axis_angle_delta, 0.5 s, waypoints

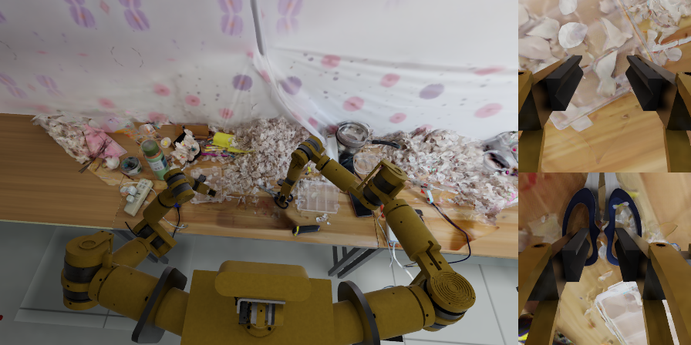R 477 -91 20, 5 5 -100, 87 -49 2, 26. L 476 263 47, 33 -12 -94, -35 -94 0, 45. Camera -93 6 1202, 51 2 -86, 7 -100 1

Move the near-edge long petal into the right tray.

right position: 0.0 0.0 1.6; rotation: 0.46 0.17 0.87 0.9; gripper: 2.3
left position: -0.1 0.1 0.0; rotation: 0.21 -0.71 -0.67 0.1; gripper: 4.6
